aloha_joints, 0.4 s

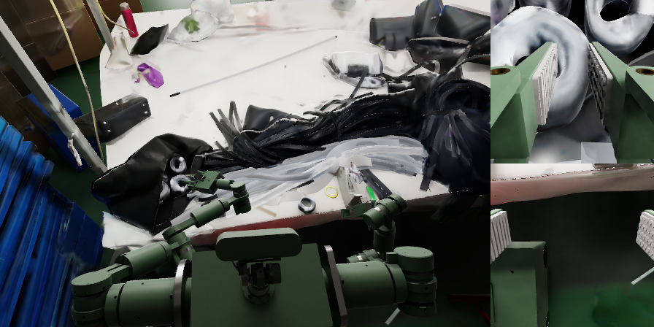R joints 123 -86 74 133 16 -146 -150, 318 -435 138, 29 1 -96, -2 -100 -2, 85. L joints -124 -121 147 -35 37 103 -116, 580 265 71, 46 69 -55, 84 -54 2, 23. Camera -124 30 1277, 54 -3 -84, -7 -100 -1
[-2.158, -2.110, 2.566, -0.603, 0.648, 1.796, -2.025, 0.26, 2.152, -1.498, 1.285, 2.322, 0.284, -2.552, -2.622, 1.00]

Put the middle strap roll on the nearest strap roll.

[-2.167, -2.103, 2.568, -0.670, 0.648, 1.845, -1.981, 0.00, 2.152, -1.498, 1.285, 2.322, 0.284, -2.552, -2.622, 1.00]
